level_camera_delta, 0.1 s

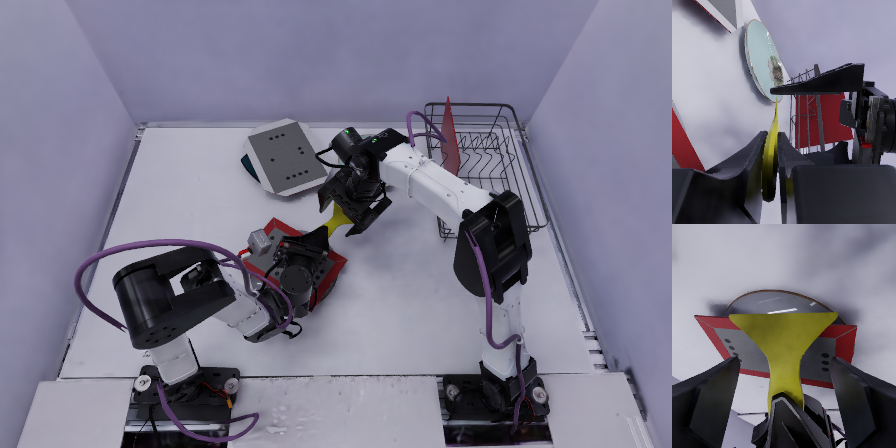R 11 740 468, -19 97 16, 73 25 -64, 72. L -29 737 432, 6 8 100, 36 -93 5, 7. Camera 855, 1 85 52, 100 -1 0

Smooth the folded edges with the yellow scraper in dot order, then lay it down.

R500500500500500501502 L500500500500500500493
